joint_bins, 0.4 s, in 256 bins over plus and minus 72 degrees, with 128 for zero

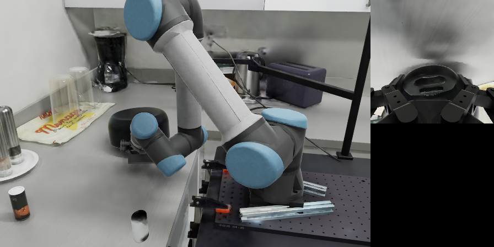R joints -204 -45 137 -221 -121 -143, 457 -193 58, 29 -69 -66, 94 33 7, 80. Camera 98 818 622, 18 -90 -40, -98 -19 0

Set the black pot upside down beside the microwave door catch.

128 131 127 126 128 128 120
